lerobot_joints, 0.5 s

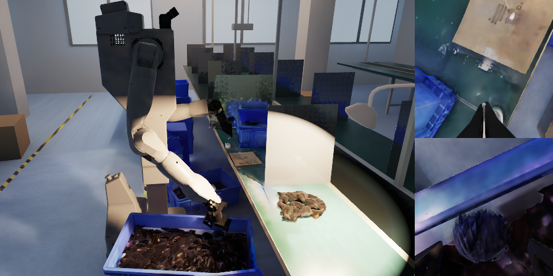R joints 11 -38 17 59 9 -2 40, 323 -452 -239, 21 30 -93, 81 -59 -1, 86. L joints -8 1 -18 -111 -65 37 66, 474 9 98, 43 -35 -83, -86 -43 -27, 2. Torso joints -205. Base. Camera 83 -1785 751, 13 93 -34, 99 -13 0
{"right_j1.pos": 10.7, "right_j2.pos": -38.0, "right_j3.pos": 17.4, "right_j4.pos": 59.3, "right_j5.pos": 8.8, "right_j6.pos": -2.5, "right_j7.pos": 39.8, "right_grip.pos": 95, "left_j1.pos": -7.8, "left_j2.pos": 1.4, "left_j3.pos": -18.3, "left_j4.pos": -110.6, "left_j5.pos": -65.0, "left_j6.pos": 37.1, "left_j7.pos": 66.4, "left_grip.pos": 2, "t1.pos": -205.0, "forward.pos": 0.0, "left.pos": 0.0, "turn_left.pos": 0.0}

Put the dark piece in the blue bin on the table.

{"right_j1.pos": 9.4, "right_j2.pos": -37.3, "right_j3.pos": 18.4, "right_j4.pos": 56.9, "right_j5.pos": 9.6, "right_j6.pos": -0.6, "right_j7.pos": 39.9, "right_grip.pos": 96, "left_j1.pos": -7.8, "left_j2.pos": 1.4, "left_j3.pos": -18.3, "left_j4.pos": -110.6, "left_j5.pos": -65.0, "left_j6.pos": 37.1, "left_j7.pos": 66.4, "left_grip.pos": 0, "t1.pos": -205.0, "forward.pos": -0.2, "left.pos": 0.0, "turn_left.pos": 0.0}
